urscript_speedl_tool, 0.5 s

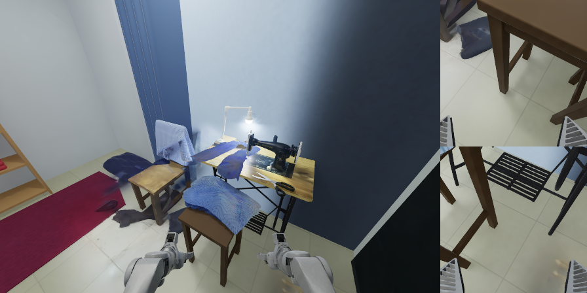R 256 854 391, 0 87 49, 100 0 0, 119. L -199 849 392, 1 86 51, 100 -1 1, 119. Base. Camera 659, 0 50 87, 100 0 0

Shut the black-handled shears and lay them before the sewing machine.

speedl(in_tool([0.000, 0.000, 0.000, 0.00, 0.00, 0.00]), a=5) # right
rq_move(1) # right
speedl(in_tool([0.000, 0.000, 0.000, 0.00, 0.00, 0.00]), a=5) # left
rq_move(3) # left
set_base([0.026, -0.015, 0.034])
